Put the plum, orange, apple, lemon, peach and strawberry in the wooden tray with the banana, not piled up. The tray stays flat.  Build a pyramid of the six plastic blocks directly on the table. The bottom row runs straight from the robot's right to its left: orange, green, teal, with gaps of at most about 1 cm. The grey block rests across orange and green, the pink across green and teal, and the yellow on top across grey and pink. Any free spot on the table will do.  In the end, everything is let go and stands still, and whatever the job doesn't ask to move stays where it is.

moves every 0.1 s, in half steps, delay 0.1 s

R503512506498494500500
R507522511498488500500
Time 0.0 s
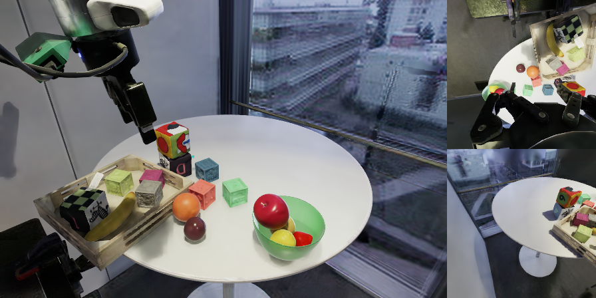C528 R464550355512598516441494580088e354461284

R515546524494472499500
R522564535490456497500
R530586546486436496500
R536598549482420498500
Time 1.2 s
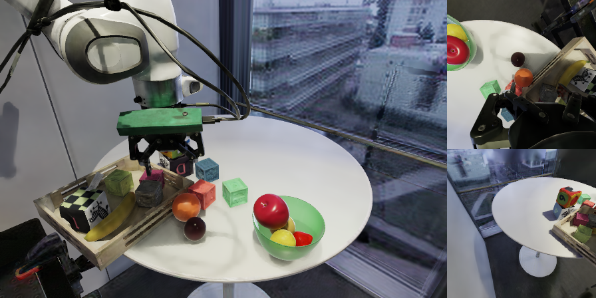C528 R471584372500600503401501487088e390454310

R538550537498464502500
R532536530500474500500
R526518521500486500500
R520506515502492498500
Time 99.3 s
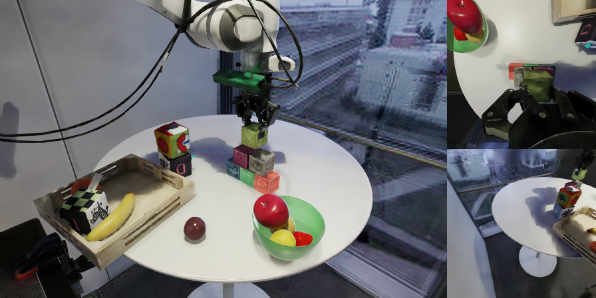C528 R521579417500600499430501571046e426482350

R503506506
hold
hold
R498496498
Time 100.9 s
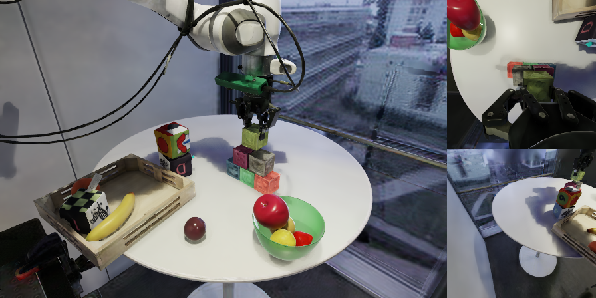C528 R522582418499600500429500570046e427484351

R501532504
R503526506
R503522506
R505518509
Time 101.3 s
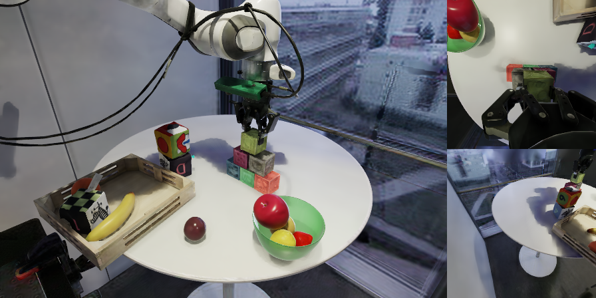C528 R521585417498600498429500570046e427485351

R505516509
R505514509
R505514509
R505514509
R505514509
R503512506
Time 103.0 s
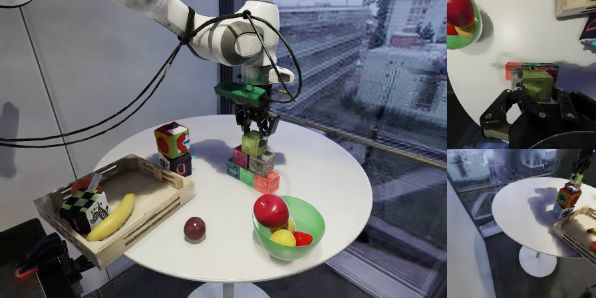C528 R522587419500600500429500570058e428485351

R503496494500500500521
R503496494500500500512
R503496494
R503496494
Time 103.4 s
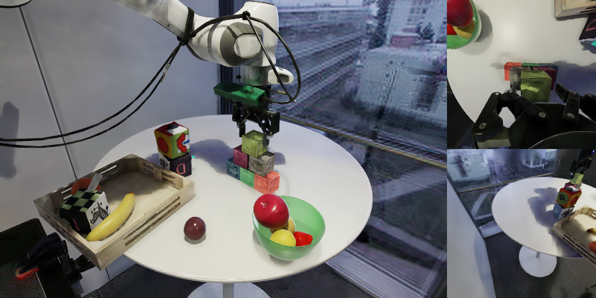C528 R521587419500600500429500570084e427485351

R503496494
R503496494
R502496496
hold
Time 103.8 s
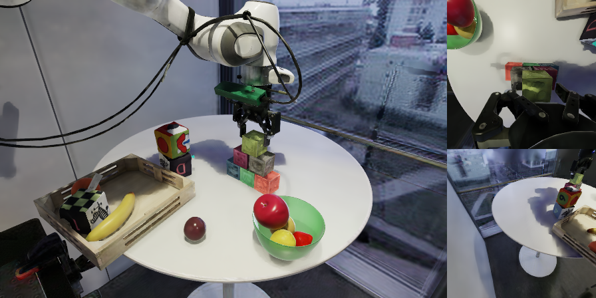C528 R522587418500600500429500570083e428485351

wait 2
R496484500
R496466498
R481444477
R465428455
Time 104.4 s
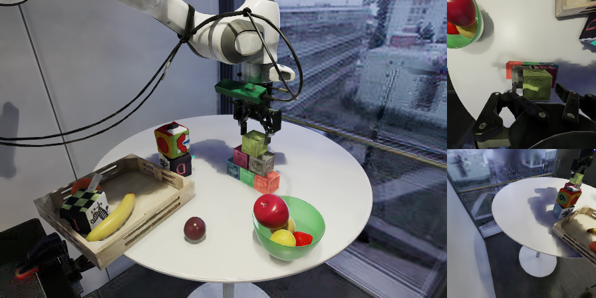C528 R522585419501600501429500570083e427483350

R431450409
R403476373496500503500
R382516346494500503500
R372544335
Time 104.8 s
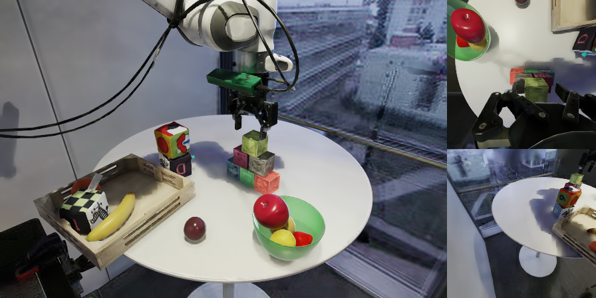C528 R516578408499600501429498571083e421474344

R368564334
R367570336
R378564350
R390554361
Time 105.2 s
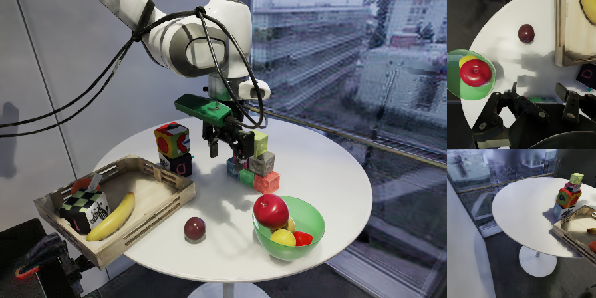C528 R499588385498600499430499571083e411463332

R412538386501496494500
R429528406501496494500
R454514434501498494500
R472506454501498494500
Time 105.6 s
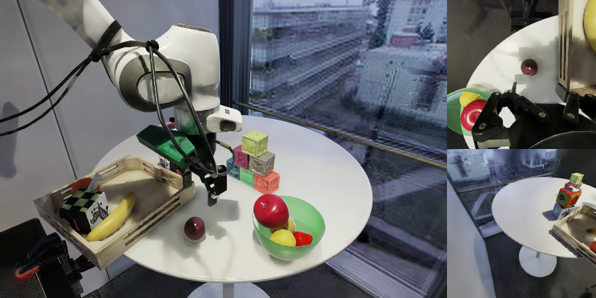C528 R484597367498600499429499571083e404458324

R491496475
R503492488
R513490496
R516490498
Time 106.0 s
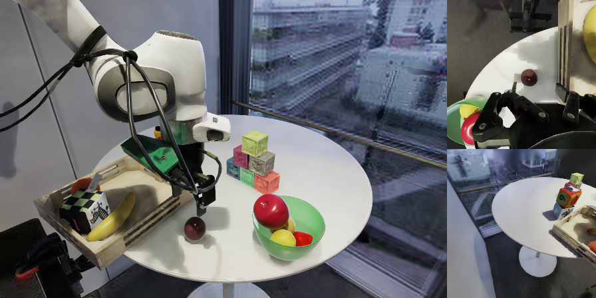C528 R480598363498600500429498571083e401457320

R518490498
R514492498
R512494500
R508496501
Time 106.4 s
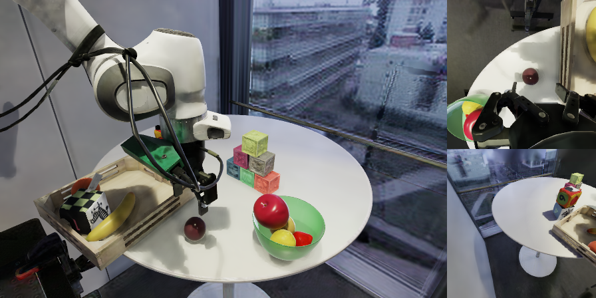C528 R481597363500600500428500570083e401457320

R506498501
R504500502
R504500502
R504500502
hold
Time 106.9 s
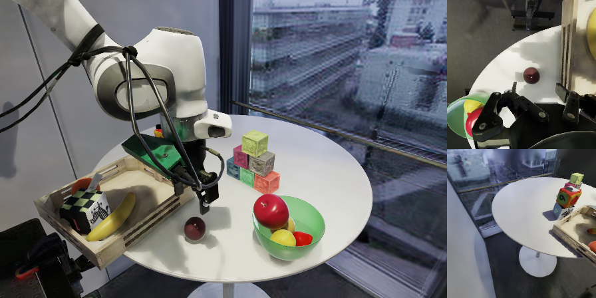C528 R482597363500600500428500570083e400457320

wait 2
R498504500
R498504500
R498504500
R498504500
R500518500
R500530500
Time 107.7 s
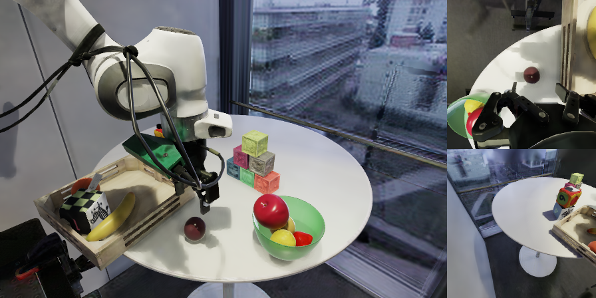C528 R482597363500600500429500570083e401457320

R500556502
R503578504
R503588506
R501590508
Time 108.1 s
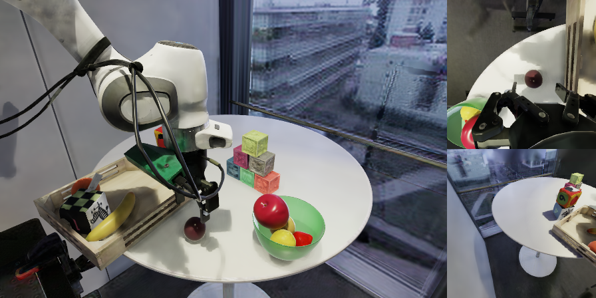C528 R482603362500600498429501571083e404459324

R501578508
R503564508
R507544509
R509530509506498499500
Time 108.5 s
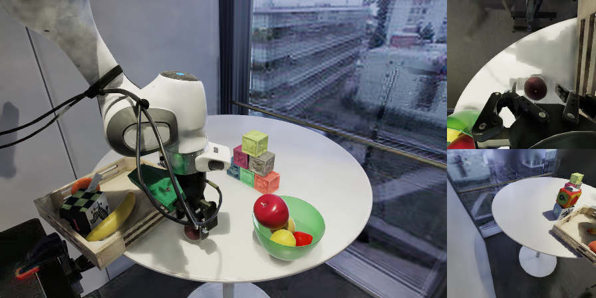C528 R481615362499600497429501571083e411463330

R509516509506498499500
R507508507506498499500
R505502507
R503500506
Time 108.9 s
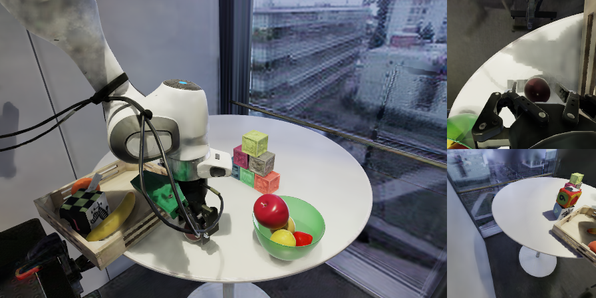C528 R482618362499600498429501571083e413465332

R503500506
R503500506
R501500504
hold
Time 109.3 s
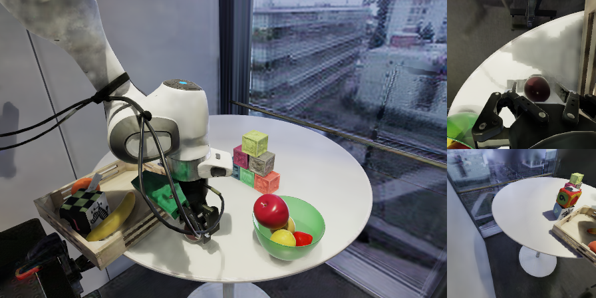C528 R482618363500600499429500570083e414465332

hold
hold
hold
hold
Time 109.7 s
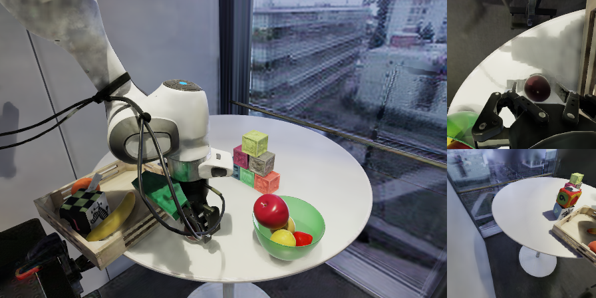C528 R482618363500600500429500570083e414465332

R498500498500500500460
R498500498500500500460
R498500498500500500460
R498500500500500500460
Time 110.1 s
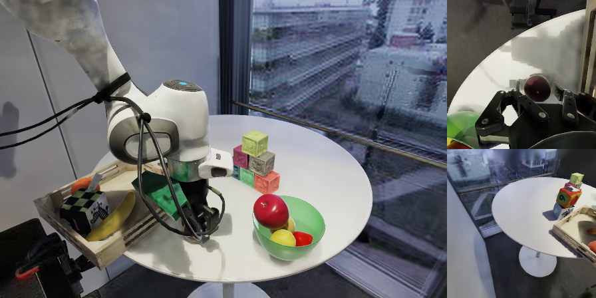C528 R482618363500600500429500570067e414465332

R498500500500500500460
R498500500500500500460
R498500500500500500460
R498500500500500500460
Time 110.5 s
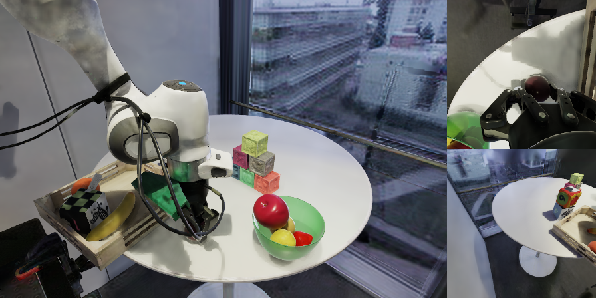C528 R482618363500600500429500570053e414465332

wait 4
R498482500
R496466500
R484428512
R473392525
R436378560
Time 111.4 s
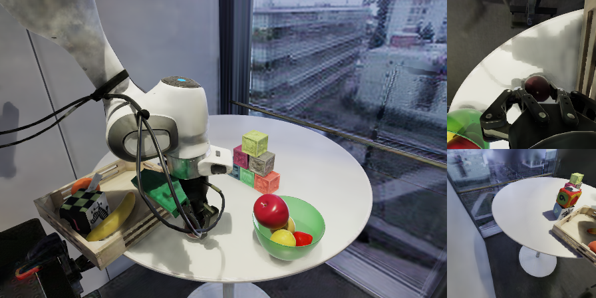C528 R482615364501600501428500570053e411463330

R402376589
R373406611
R358436623
R355466625496502501490
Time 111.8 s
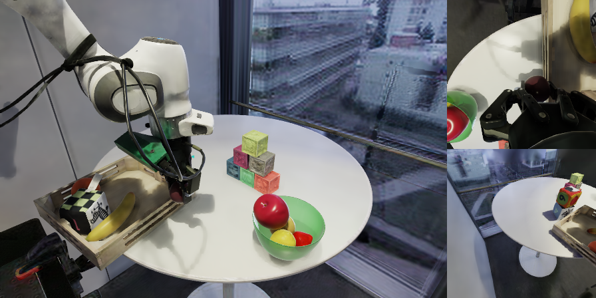C528 R470600379501600502428499569053e400458325

R360488623494504501490
R373502615492504501490
R386510609492504501490
R405522599492504501490
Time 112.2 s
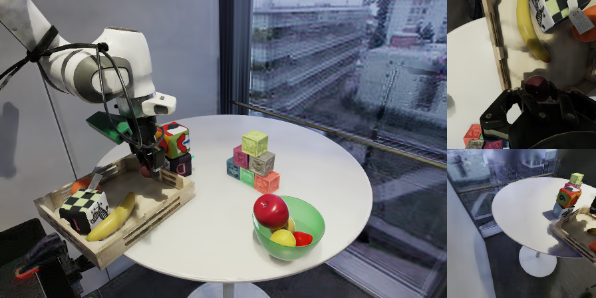C528 R448598400500600503427498569053e394457326

R423532597494504499490
R443546586494504499490
R456556579494504497490
R474562561494504497490
